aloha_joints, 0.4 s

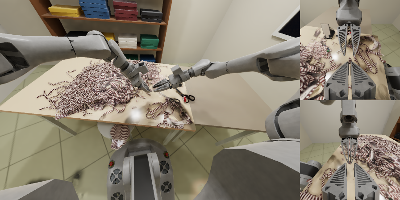R joints 50 -55 -147 -74 78 33 60, 507 -136 135, 1 86 -51, 100 -1 -1, 29. L joints -32 37 91 -97 -50 40 -41, 506 -89 118, -1 -59 -81, -100 1 0, 7. Base. Head -10 51. Camera 47 13 592, 61 -16 -77, -15 -98 9
[-0.556, 0.653, 1.593, -1.695, -0.877, 0.693, -0.722, 0.06, 0.880, -0.956, -2.563, -1.285, 1.364, 0.574, 1.051, 0.24, 0.000, 0.000, 0.000, -0.180, 0.898]

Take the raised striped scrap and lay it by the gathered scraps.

[-0.556, 0.653, 1.593, -1.695, -0.877, 0.693, -0.722, 0.03, 0.878, -0.956, -2.568, -1.283, 1.369, 0.592, 1.055, 0.25, 0.000, 0.000, 0.000, -0.180, 0.897]
